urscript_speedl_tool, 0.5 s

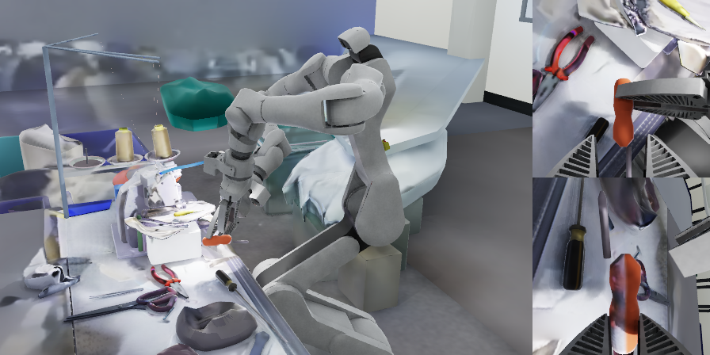R -157 763 1560, -49 54 -68, -48 -82 -31, 28. L -112 688 1509, -18 95 26, 44 -16 88, 49. Base. Camera 871, 0 34 94, 100 0 0

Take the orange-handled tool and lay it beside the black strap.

speedl(in_tool([0.000, 0.000, 0.000, 0.00, 0.00, 0.00]), a=5) # right
rq_move(255) # right
speedl(in_tool([-0.005, 0.005, 0.094, 0.00, 0.00, 0.01]), a=5) # left
rq_move(149) # left
set_base([0.000, 0.000, 0.000])
